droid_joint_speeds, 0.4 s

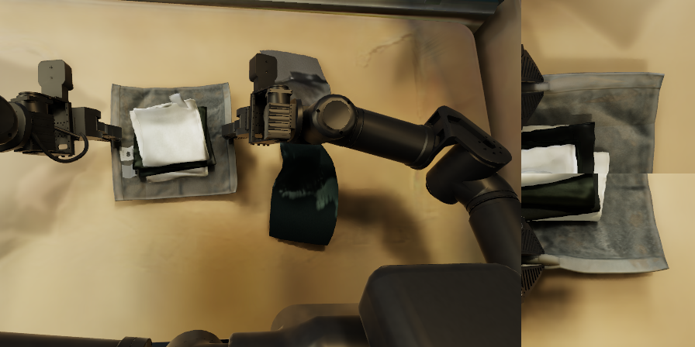R joints -65 -9 80 -85 -141 13 -68, 419 176 72, 15 35 -93, 4 -94 -35, 9. L joints -102 84 -106 -90 117 67 18, 410 455 74, 18 -13 -98, 4 -99 14, 9. Camera 159 193 846, 20 -11 -97, -2 -99 11

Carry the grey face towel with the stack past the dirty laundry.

[0.00, 0.00, -0.01, -0.01, 0.00, 0.00, -0.01, 1.00, -0.01, 0.00, 0.01, 0.00, 0.01, 0.01, 0.01, 1.00]
